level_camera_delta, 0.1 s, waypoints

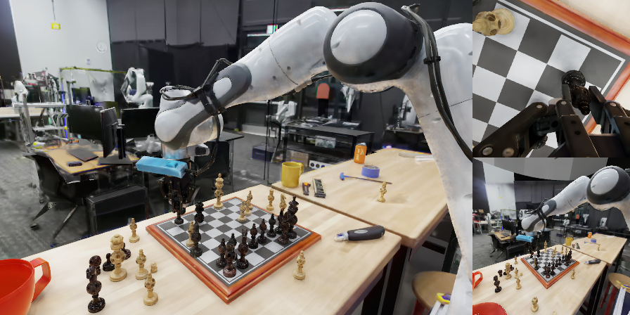R -157 344 705, 1 100 1, -92 0 39, 21. Camera 419, 1 25 97, 100 -4 0

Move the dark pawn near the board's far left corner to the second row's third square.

R580480450499499501479
